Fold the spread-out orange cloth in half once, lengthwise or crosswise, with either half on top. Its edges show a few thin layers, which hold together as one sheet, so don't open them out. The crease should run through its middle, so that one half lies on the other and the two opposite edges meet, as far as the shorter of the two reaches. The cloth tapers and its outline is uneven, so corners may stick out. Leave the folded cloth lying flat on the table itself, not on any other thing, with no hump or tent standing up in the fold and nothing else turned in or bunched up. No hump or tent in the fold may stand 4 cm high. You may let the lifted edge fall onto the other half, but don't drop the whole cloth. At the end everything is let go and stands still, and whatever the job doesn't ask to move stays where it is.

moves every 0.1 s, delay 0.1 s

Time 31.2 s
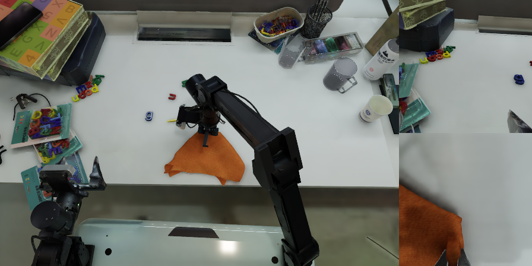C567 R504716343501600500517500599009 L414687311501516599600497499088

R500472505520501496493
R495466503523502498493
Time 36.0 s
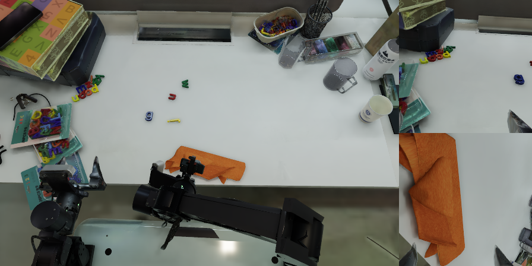C567 R492689306523570568522428566069 L414687311501516599600497499088

R506487498
R504500498
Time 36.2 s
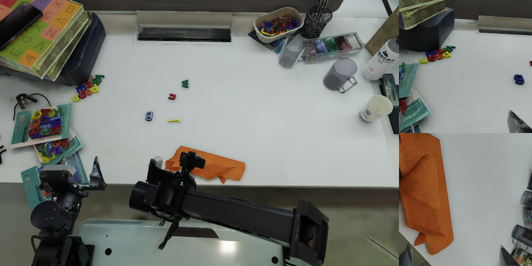C567 R493686306523570568522428566070 L414687311501516599600497499088

R502500499
hold
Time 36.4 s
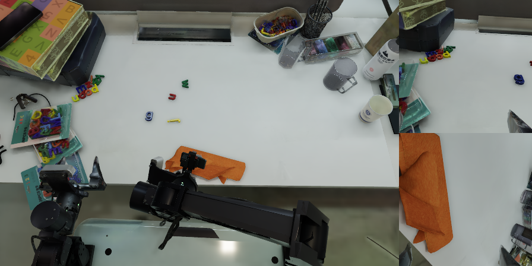C567 R494686305524570568521428567070 L414687311501516599600497499088

hold
hold
hold
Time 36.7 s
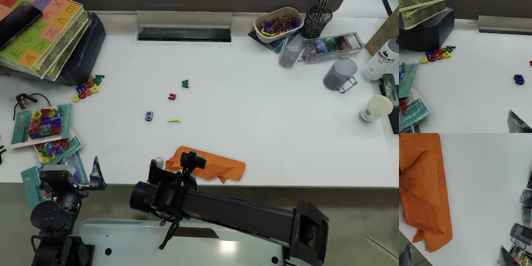C567 R494685305524570568521428567070 L414687311501516599600497499088

hold
hold
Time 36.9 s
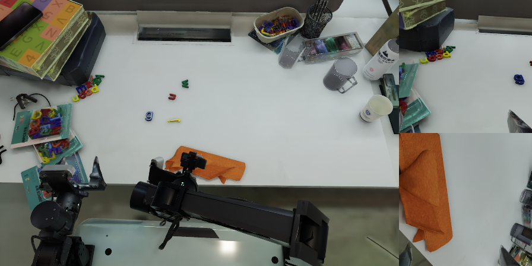C567 R494685305524570568521428567070 L414687311501516599600497499088

hold
hold
